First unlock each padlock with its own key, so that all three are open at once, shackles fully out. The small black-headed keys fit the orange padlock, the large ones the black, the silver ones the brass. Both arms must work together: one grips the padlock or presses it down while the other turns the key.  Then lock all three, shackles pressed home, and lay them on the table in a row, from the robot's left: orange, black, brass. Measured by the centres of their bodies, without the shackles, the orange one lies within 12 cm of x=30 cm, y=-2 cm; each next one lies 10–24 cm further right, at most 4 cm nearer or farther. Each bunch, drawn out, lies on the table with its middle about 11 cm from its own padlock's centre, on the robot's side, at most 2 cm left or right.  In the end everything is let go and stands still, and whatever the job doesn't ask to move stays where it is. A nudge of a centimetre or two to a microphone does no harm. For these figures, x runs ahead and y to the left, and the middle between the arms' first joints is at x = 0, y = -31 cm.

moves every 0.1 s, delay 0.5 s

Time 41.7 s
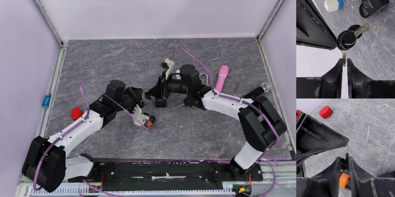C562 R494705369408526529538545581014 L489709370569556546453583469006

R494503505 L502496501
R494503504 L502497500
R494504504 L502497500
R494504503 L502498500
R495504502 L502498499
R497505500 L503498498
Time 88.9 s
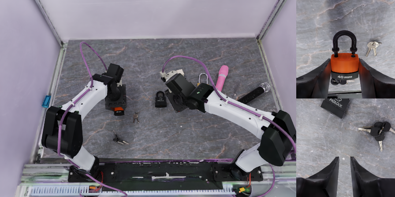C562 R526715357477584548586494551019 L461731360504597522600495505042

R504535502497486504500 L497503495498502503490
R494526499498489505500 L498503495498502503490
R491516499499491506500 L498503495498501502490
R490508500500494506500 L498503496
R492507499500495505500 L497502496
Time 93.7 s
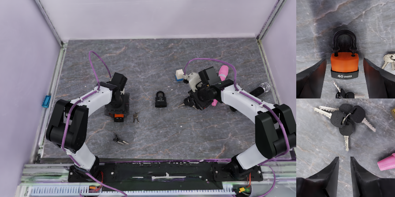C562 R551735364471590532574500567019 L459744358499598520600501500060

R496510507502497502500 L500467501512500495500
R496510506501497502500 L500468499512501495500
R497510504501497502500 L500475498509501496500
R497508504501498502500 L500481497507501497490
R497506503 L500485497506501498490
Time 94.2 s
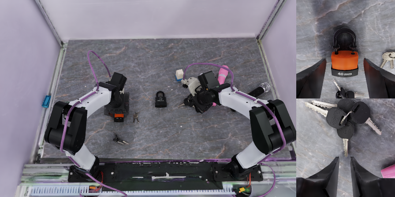C562 R552742364471591530572500569019 L459740359501597525600499500061

R497505504 L500488497505501498492
R497505503 L499488497504500498500
R497505503 L499488499504500498500
R498505502 L500489498504500498500
R499503502 L500489498504501498500
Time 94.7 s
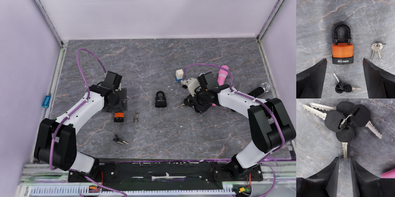C562 R552744365471591531572499570019 L459731360505593537600494500055

L500491498503501499500
L500494498
R500502499 L500497497
R500502498 L500498497
R500502498 L499498497
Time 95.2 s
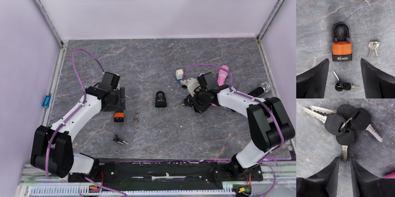C562 R551744365469590531571500570019 L459727360507590542600492500051

R501502498 L499498497
R501502498 L499498498
R501502498 L499499498
R500501498
R501501498
R501501498
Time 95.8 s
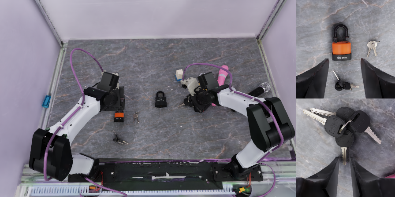C562 R551744366469590531571500571019 L459725360508589544600491500051

R500501498
R501501498
R500501498
R500503498
R501505498
R501505498
R501505498
R500505498
R501505498
R501505498
R501505498
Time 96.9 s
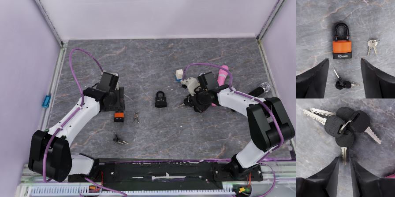C562 R551744366469590531571500571019 L459725359508589544600492499051

R501505498
R501505498
R501505498
R501505498
R501505498
R501505498
R500505498
R501502498499500500481
R501500498499500500481
R500501497498500500489
R500501496498500500494
R500501496498500500494
R500501496498500500494
R500501496
R500501497
R500501497
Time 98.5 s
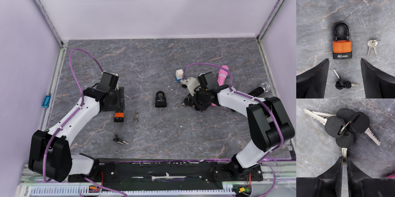C562 R551744366469589532570499571006 L459725359508589544600492499051

R500501497
R501501497
R500501497
R500501497
R500501497
R500500497
hold
R500496498 L511496501503504495492
R500492499 L522492502505509491492
R500482499 L539485504510517485494
R500472501 L554479507513523480500
R499453504504498499494 L565476508516527477500
R497435509509496499494 L570474510517528475500
R492421515520488498494 L572473510517529474500
R490415519528481497494 L573470511518529473500
R489426516532475495494 L576469511518530473500
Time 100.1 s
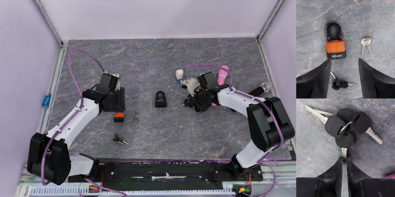C562 R551744364469591528570502571006 L464723359518587546598484492044

R490438515533472493494 L577472510518530473500
R491450517534472492494 L580473509518531473500
R490455518535472492494 L582471509519531472500
R490460518536471493494 L579471509518528473500
R488462520537471494494 L575468510518525475500
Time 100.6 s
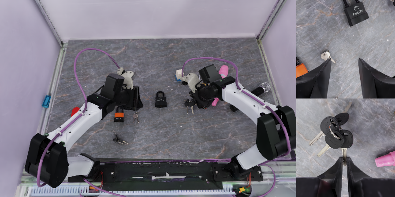C562 R550728362469591528562498578006 L486716361555569548583463459044

R487462523539471495494 L564465511516519479500
R484460524540471496494 L554462513514514482500
R482460524541470497494 L537466510511508486500
R481460524541470497494 L523474507508505490500
R479460523541470498494 L514481505505503493500
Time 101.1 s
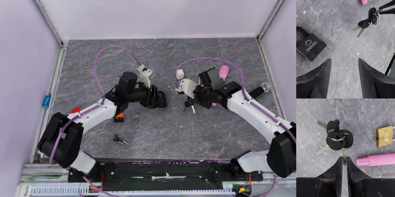C562 R548719360464585537527471592006 L513715363585543531551451429044

R477459522541469499494 L512484504504503494500
R476459521541468499494 L511486503503503495500
R476458520541468500494 L511487503503502495500
R478458519540471500494 L509489503502502496500
R480458519538473501494 L507492502502501497500
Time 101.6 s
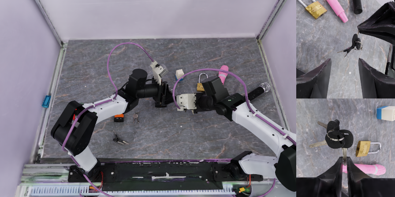C562 R546718361456578545491446584006 L524709365592530526538453420044

R483457519534479503494 L504495501
R485458519531483504494
R487459517526489505494
R490460515522493505494
R492461515519497506494
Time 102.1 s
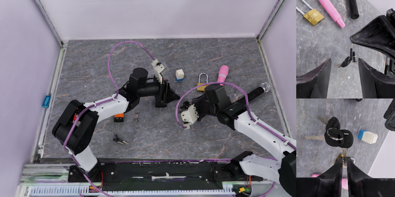C562 R541718361444570544462431561006 L526707366593526525535454418044

R494462514517498506494
R495463514516499507494
R495464514516500507494
R496466514515500506494
R496475511511501505494
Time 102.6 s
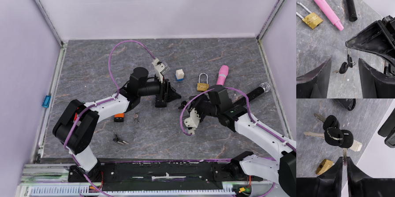C562 R539717362437565543452424543006 L527706366594525525534454418044

R497485509507501503494
R498491506504501502494
R499495504
R500498502
hold
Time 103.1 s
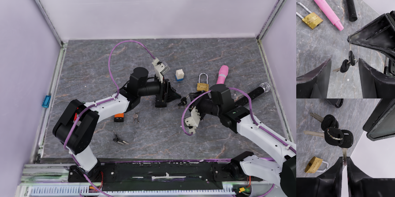C562 R538711364434558548454418535006 L527706366594525525534454418044

R501502501
R501502500
R501502500
R501502500
hold
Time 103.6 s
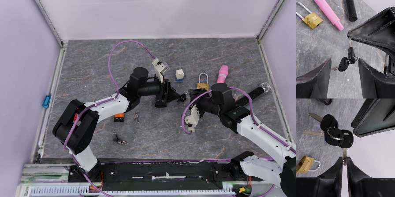C562 R537708366433553551456415530006 L527706366594525525534454418044

hold
hold
hold
L505500499499499501500
L509499497
L511498497499498501500
